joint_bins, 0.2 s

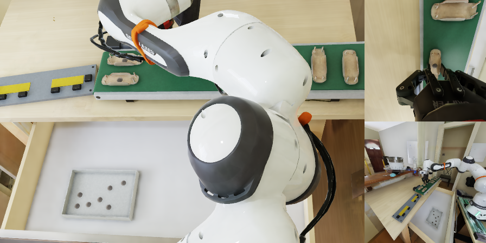R joints -71 62 82 -98 -63 101 -53, 635 -134 58, 0 0 -100, -96 27 0, 33. Camera -48 -193 848, 52 6 -85, -17 -97 -17

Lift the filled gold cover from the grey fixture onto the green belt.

128 128 128 128 128 129 128 137
